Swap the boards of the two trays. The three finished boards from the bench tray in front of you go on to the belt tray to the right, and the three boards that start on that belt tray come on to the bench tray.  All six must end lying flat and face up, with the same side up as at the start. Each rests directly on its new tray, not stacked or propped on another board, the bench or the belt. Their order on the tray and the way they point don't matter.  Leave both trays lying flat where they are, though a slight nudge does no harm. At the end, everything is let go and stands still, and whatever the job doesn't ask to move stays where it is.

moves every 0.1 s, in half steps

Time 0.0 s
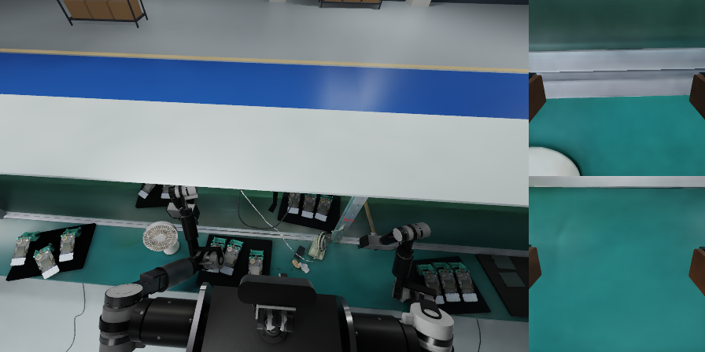C551 R631777357500598520600502492074e654776307 L400787395502600501600498491075e427767339

L502498504e500498503
L505496512497498500500e497490513
L510490525494496500500e493480523
L514484536490496502500e491470535
L516480543487494502500e486460543
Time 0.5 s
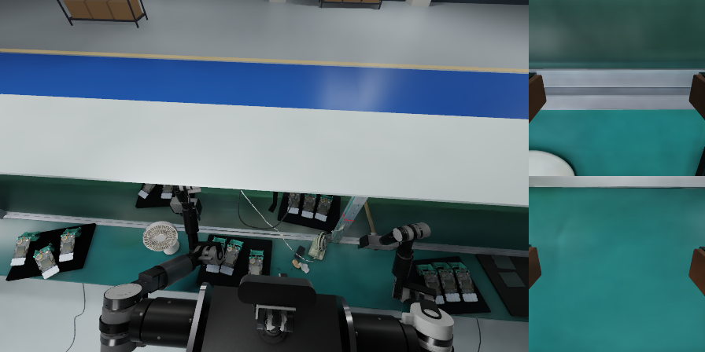C551 R631777357500598520600502492074e654776307 L403785402501600495600499494074e425761345

L516476546486492501500e485452548
L516470546483490504500e484444552
L514464544483486507500e482436554
L510460540482486508500e481430552
L508458533479484509500e479424551
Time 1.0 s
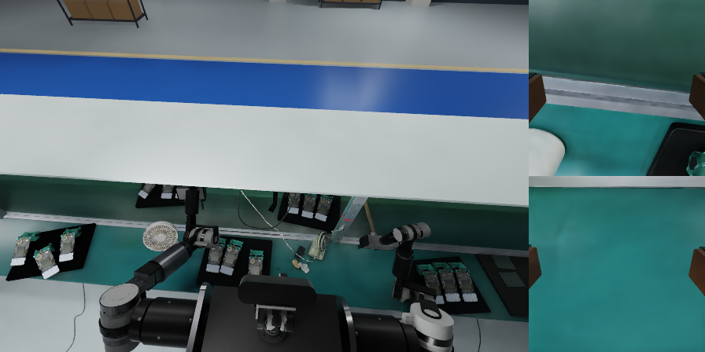C551 R631777357500598520600502492074e654776307 L407776413497597477600504507074e420745358

L503454527479482509500e478422547
L499452520481482510500e479422543
L497454513482482511500e480424535
L495456506482484511500e481426531
L493456499484484510500e483430525
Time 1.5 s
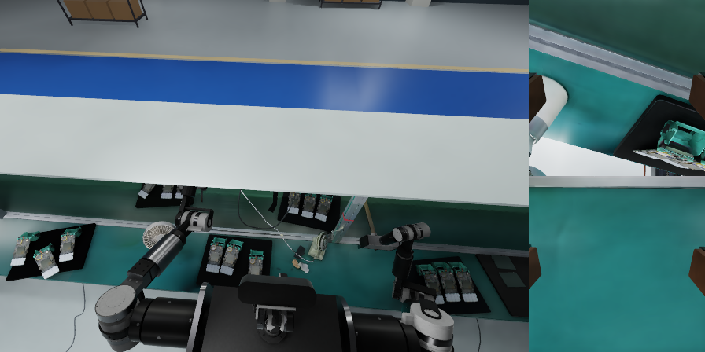C551 R631777357500598520600502492074e654776307 L406764416494591459596517522074e415725368

L493460496486484509500e486440519
L493468496488488508500e487450515
L494476495490492505500e489462509
L497486497496494505500e495480506
L500496500e499494502
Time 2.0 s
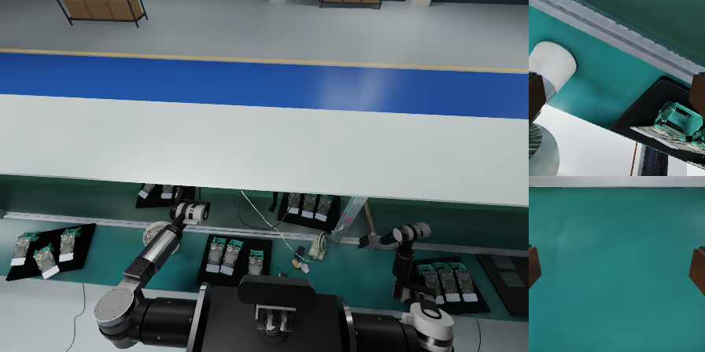C551 R631777357500598520600502492074e654776307 L405758415493587451592525529074e411714372

hold
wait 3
L487504499498496496500e485500502
L455516500498484487500e449500506
L415526500497470476500e407502506
L385526498498458466500e368498502
